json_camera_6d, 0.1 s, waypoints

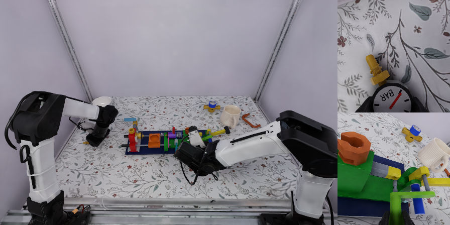R 149 142 716, 22 -23 95, 88 -37 -29, 12. L -379 150 835, -48 55 68, 35 -59 73, 43. Camera 660, -2 -77 -64
{"right": {"position": [0.149, 0.142, 0.716], "rotation": [-0.421, -0.898, -0.125, 0.881, -0.373, -0.291], "gripper": 0.012}, "left": {"position": [-0.379, 0.150, 0.835], "rotation": [-0.805, -0.586, -0.094, 0.347, -0.593, 0.727], "gripper": 0.043}}

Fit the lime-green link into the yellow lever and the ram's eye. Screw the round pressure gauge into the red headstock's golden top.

{"right": {"position": [0.148, 0.140, 0.718], "rotation": [-0.423, -0.898, -0.121, 0.880, -0.375, -0.291], "gripper": 0.000}, "left": {"position": [-0.379, 0.150, 0.835], "rotation": [-0.806, -0.584, -0.097, 0.344, -0.596, 0.725], "gripper": 0.001}}
